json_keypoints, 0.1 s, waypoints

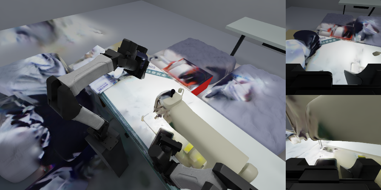R 205 50 208, 96 19 -19, 18 -98 -8, 56. L 338 366 417, 75 0 -66, 0 -100 -1, 74. Camera -118 -3 922, 53 38 -76, 60 -80 1
{"right": {"points": [90.0, 27.0, 231.3, 198.6, 87.3, 211.5, 212.3, 13.1, 205.0]}, "left": {"points": [247.6, 365.3, 496.2, 337.5, 318.7, 416.5, 338.0, 412.7, 417.4]}}

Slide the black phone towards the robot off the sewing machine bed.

{"right": {"points": [92.1, 21.7, 219.5, 200.6, 77.0, 193.3, 213.0, 11.2, 191.4]}, "left": {"points": [247.6, 365.3, 495.8, 337.4, 318.6, 416.0, 337.8, 412.6, 416.9]}}
